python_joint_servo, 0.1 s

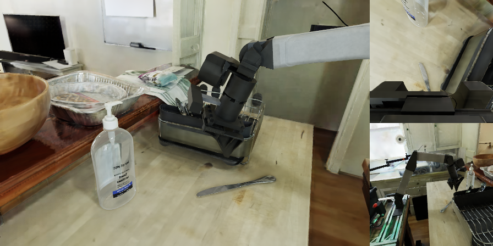R joints 4 123 110 -59 -1 -25, 453 15 128, 31 4 -95, 47 -87 12, 46. Camera 319 549 458, 39 -81 -44, -89 -45 3
arm.servo_j([0.067, 2.141, 1.918, -1.030, -0.021, -0.441])
arm.gripper.move(0.046)

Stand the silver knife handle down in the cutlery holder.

arm.servo_j([0.087, 2.290, 2.016, -1.167, -0.032, -0.556])
